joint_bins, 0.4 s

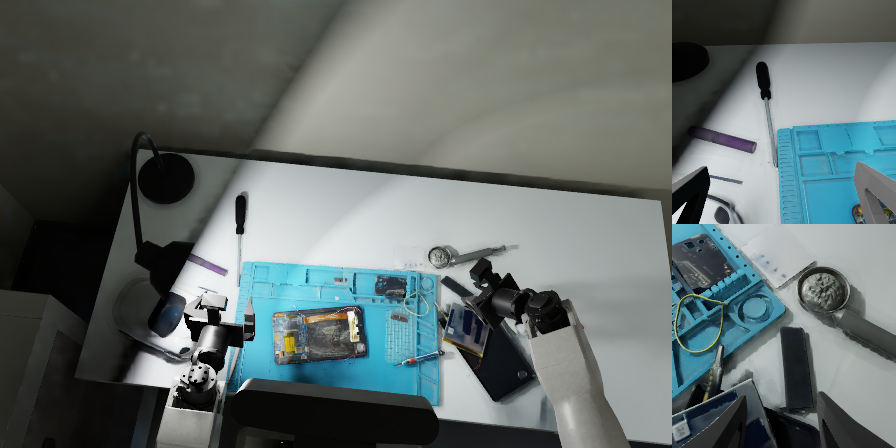R joints 3 -42 12 100 -6 -34 47, 525 -271 70, 40 51 -76, 80 -61 1, 43. L joints -32 4 2 -125 4 27 1, 437 236 135, 91 -3 -40, -3 -100 -1, 89. Camera 70 -1 1326, 42 3 -91, 10 -99 2

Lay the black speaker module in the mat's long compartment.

117 127 140 117 132 132 135 108 128 128 128 128 128 128 128 253
